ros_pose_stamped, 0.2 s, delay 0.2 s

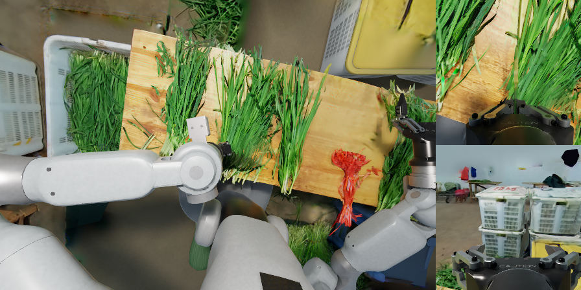R 541 -318 206, 92 28 -26, 29 -96 2, 101. L 233 138 107, -1 -16 -99, 48 -87 14, 5. Camera 345 174 723, -18 -4 -98, 29 -96 -1
right_pose: {position: {x: 0.5411, y: -0.3176, z: 0.2062}, orientation: {x: -0.784, y: -0.122, z: -0.602, w: 0.084}}
right_gripper: {position: 0.1010}
left_pose: {position: {x: 0.2327, y: 0.1383, z: 0.1075}, orientation: {x: 0.965, y: 0.248, z: -0.026, w: 0.078}}
left_gripper: {position: 0.0051}

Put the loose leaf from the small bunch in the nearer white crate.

left_pose: {position: {x: 0.2150, y: 0.2032, z: 0.1096}, orientation: {x: 0.964, y: 0.254, z: -0.024, w: 0.067}}
left_gripper: {position: 0.0017}
